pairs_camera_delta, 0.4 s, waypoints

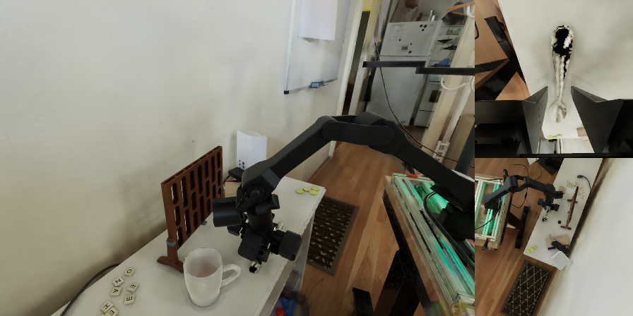R 77 246 634, 16 74 65, -85 -22 47, 36. Camera 502, 1 -91 -41

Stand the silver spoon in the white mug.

position x=+1 y=+7 z=+2 rotation rx=-0.1 ry=+0.0 rz=-0.1 grip=-35
